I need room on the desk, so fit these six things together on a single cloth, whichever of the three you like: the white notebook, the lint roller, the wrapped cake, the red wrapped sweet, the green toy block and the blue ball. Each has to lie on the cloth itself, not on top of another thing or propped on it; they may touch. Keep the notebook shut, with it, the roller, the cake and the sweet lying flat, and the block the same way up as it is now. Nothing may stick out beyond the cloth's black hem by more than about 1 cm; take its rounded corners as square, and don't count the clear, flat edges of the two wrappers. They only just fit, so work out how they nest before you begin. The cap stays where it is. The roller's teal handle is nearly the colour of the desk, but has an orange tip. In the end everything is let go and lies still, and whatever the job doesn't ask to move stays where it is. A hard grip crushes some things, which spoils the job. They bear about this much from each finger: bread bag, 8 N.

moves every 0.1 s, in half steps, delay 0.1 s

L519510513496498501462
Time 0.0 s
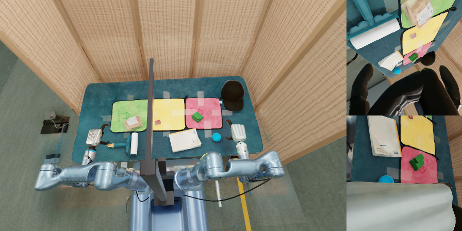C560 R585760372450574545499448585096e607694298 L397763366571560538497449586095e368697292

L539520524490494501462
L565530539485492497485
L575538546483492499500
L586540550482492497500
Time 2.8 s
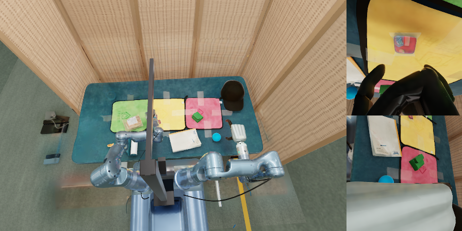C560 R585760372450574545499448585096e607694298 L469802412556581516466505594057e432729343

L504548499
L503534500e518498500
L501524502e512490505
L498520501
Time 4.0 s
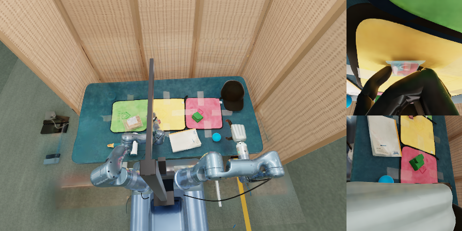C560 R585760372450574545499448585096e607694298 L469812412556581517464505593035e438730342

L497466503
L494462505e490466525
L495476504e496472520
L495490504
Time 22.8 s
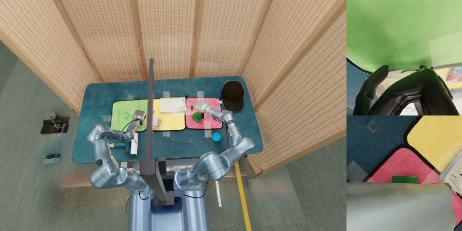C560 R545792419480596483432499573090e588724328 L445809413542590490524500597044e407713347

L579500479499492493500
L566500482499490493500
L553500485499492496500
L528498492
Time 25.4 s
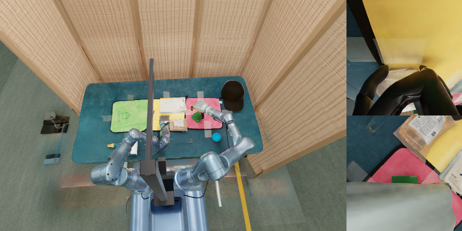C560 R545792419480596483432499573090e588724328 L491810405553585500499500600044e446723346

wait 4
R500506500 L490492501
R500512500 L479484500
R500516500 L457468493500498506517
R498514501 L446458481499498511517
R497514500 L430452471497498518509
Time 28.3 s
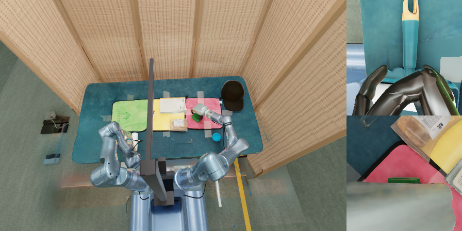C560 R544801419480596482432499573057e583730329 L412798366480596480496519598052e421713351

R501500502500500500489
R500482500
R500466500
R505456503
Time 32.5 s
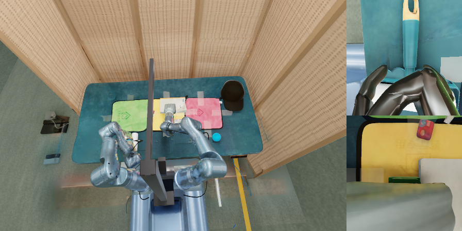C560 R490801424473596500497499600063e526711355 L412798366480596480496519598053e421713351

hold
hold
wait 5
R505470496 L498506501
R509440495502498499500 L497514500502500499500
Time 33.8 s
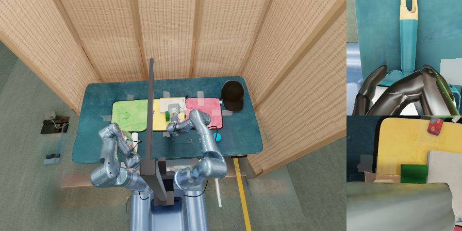C560 R500792417476597499489499599079e538699360 L412801366482597482496518598053e420715350

R610496455505482490500 L497518500
R610496455505482490500 L499514498
R607496455505482490500 L499512498
R608498454505482490500 L500512497
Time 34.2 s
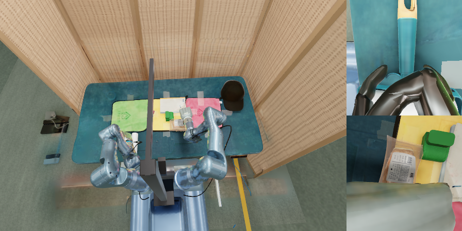C560 R521791407481598499476497597080e556695359 L411804366483597482496517598053e420717349

R608498454506482492500e594494468 L499512498
R607500452505482490500e593494461 L499512498
R607500449503482492500 L499510498
R604498449503482492500 L502510499
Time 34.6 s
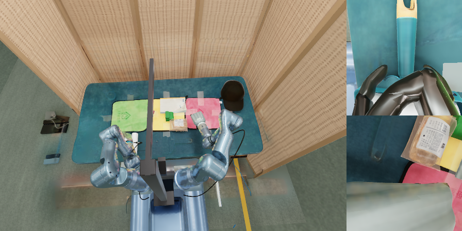C560 R542791397487599500463495593080e574693352 L411806366483597482496517598053e420718349

R609502448505482490500 L502510499
R607500452505482490500 L500508497
R607506449505482490500 L499508498
R603508451505482490500 L499508498
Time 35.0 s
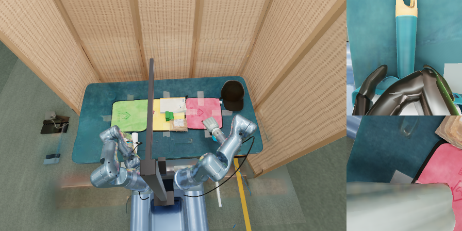C560 R563791387492600501452495587080e586692344 L411808366483597482496517598053e421719348

R584514456503484492500 L499508498
R566516466502486493500 L499508498
R534510481500492497500 L500506500499500498460
R511504491 L502502499499500498460
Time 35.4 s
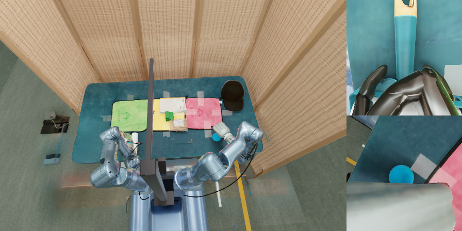C560 R579793379497600503443496582080e593694337 L411809366483597482496518598045e421720348

L500500500500500500473
L497500500500500500490
L497500500500500500490
L498498501500500500490
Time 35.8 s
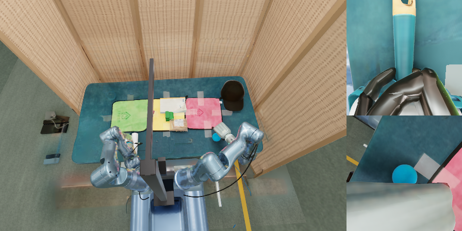C560 R580794379497600502443496582080e593694336 L411809366484597482496518598021e420720348

L500480500
L500462500
L498448504
L498446504
L498466501
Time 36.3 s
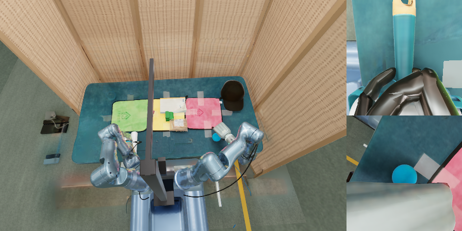C560 R579794379497600503443496582080e593694336 L411802366484597481496518598021e419715350

L498488501
hold
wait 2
L519500518500514500490
L537500534500528500490
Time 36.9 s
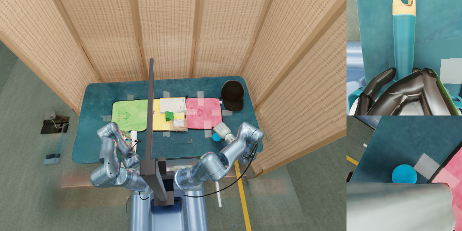C560 R579794379497600503443496582080e593694336 L412799366483597482497518598021e419713351

L549500545500536500490
L546498544500538500490
L548498546500538500490
L546500544501538502490
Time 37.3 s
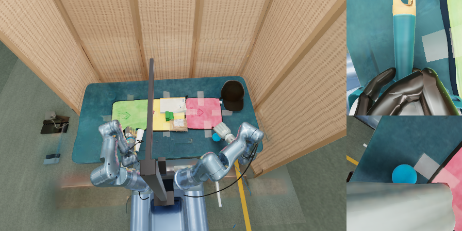C560 R579794379497600503443496582080e593694336 L421799375480597486521518596021e423709353

L549500545500538500490
L549500545500538500490
L548498546501538502490
L548500543501538502490
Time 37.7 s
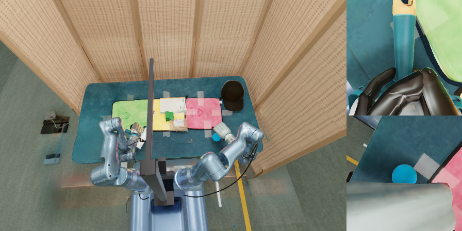C560 R579794379497600503443496582080e593694336 L431799383477597492546518587021e425704354

L548500546500538500490
L548500546500538500490
L546498544500538500490
L548500543500538500490
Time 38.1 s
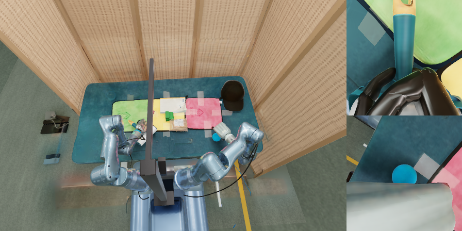C560 R579794379497600503443496582080e593694336 L441799393476597499567518572021e427699355

L546498544501540502490
L546498544501540502490
L546500544501538502490
L546500544500538503490
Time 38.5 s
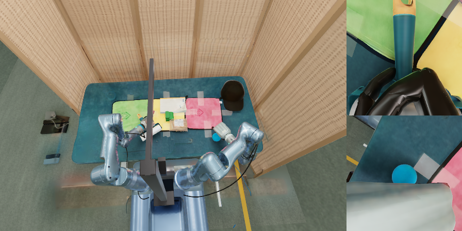C560 R579794379497600503443496582080e593694336 L451799401477597505584517552021e427695355

L545502543500540503490
L545500546503540503490
L544508544503540503490
L544514539501540504490
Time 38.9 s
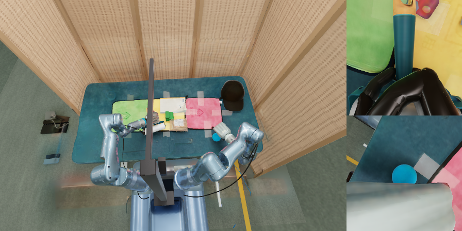C560 R579794379497600503443496582080e593694336 L461799411480597511595516528021e428697355

L537524534501536504490
L533532529503530503490
L519536513503518503490
L507534499501508502490
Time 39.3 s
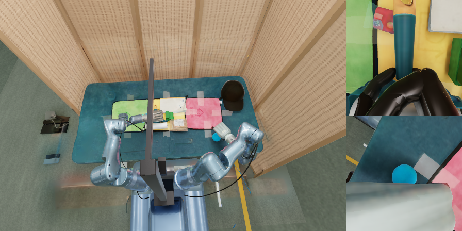C560 R579794379497600503443496582080e593694336 L468803418482597516598517508021e430708354

L502522496
L500508497
hold
hold
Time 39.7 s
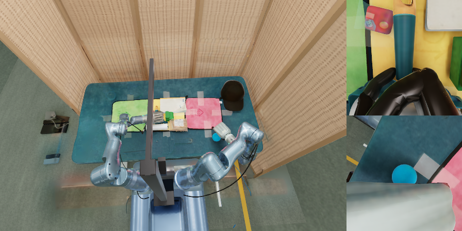C560 R579794379497600503443496582080e593694336 L469807418482597516598518506021e430713352

L506504500
L511508504
L513510502
L510510499
L504506499500498500519
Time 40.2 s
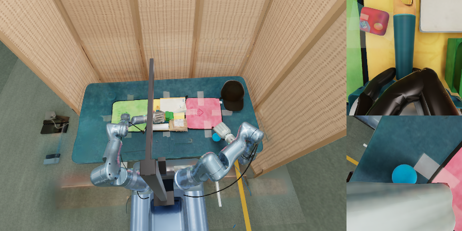C560 R579794379497600503443496582080e593694336 L471807419482597517598517505021e430715351

L502504499500498500519
L501500502500498500512
hold
hold
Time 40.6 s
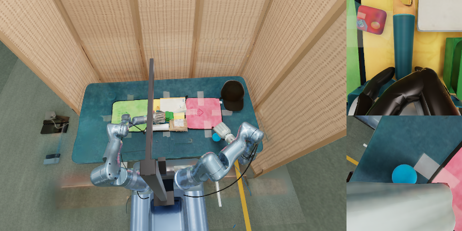C560 R579794379497600503443496582080e593695336 L472808419482597516598517506029e431714351

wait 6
R500512500 L499472498
R500524500 L499442498
R500530497 L482416500
R502530499 L461412494
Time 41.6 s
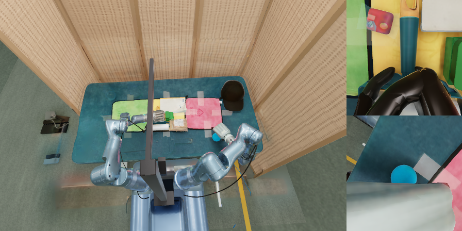C560 R579796379497600503442496581080e593697336 L470801418481597516598518506029e431706354

R502526499 L433426490
R502522499 L419440486
R502518499 L408450482
R502516499 L408448482
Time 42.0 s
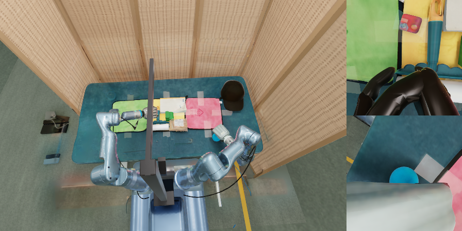C560 R579801379497600503442496581080e593702336 L457786416482597517598517507029e425691355

R503516497 L408446482
R503516497 L408448482
R502514499 L413452482
R502512499 L419454483e450472479
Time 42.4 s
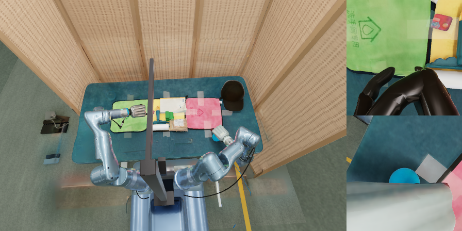C560 R579804379497600503442496581081e593705335 L439776413482597517598517507029e415683353

R502510499 L436462487e457478481
R503510497 L450470491
R502506499500502500460 L478486493
R503504497500502500460 L490496495
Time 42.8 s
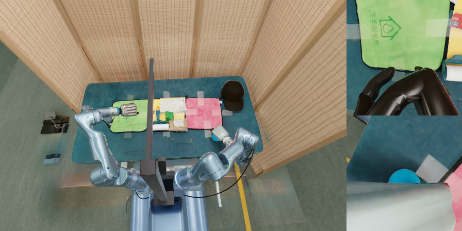C560 R579805379497600503442496581073e592706335 L427769411482597517598517507029e408679350

R502502499500502500475 L499502496
R502500499500500500488
R503500500500500500489
R502500499500500500489
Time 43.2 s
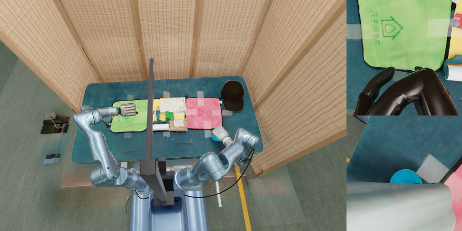C560 R579806379497600503442495582054e593706335 L427768411482597517598517507029e408679350

R502480499
R500458500
R502442506
R501438504
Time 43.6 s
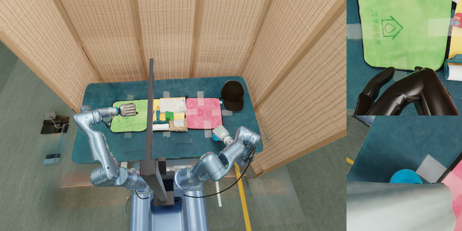C560 R579801378497600503443496582053e593702335 L426768411482597517598517506029e408679350

R501462502
R501486504
hold
hold
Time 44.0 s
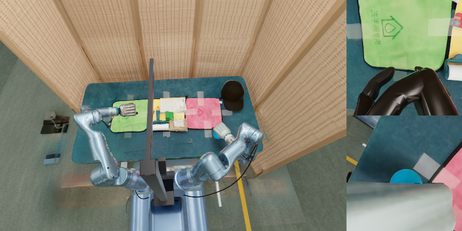C560 R579794379497600503443495582053e593695337 L426768411482597517598517506030e408679350

R475484517500496500490
R449466536500490500490
R426460559500486500490
R419468565502484499490
R410480567502484499490
